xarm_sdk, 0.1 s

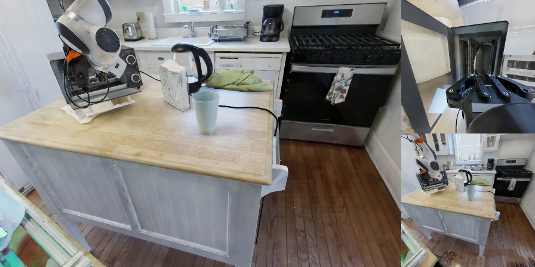R 544 312 150, 30 85 -43, 16 40 90, 18. Camera 25 -564 383, 70 47 -53, 53 -85 -5
arm.set_servo_cartesian([544.0, 312.2, 150.0, 115.8, -0.7, 160.0])
arm.set_gripper_position(172)

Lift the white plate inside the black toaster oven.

arm.set_servo_cartesian([570.0, 349.5, 124.2, 115.8, -0.2, 159.0])
